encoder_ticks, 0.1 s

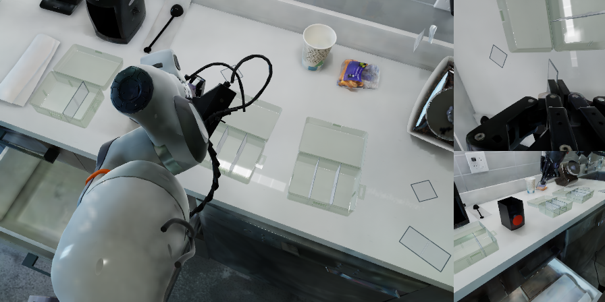R joints 13 -22 -18 -154 -39 161 -33, 502 -32 177, 50 -15 -85, -73 46 -51, 1. Camera -1 -151 962, 45 4 -89, 9 -100 0
2190,1800,1845,295,1606,3879,1673,1

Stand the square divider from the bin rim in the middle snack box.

2522,1843,1463,479,1990,3567,1221,0
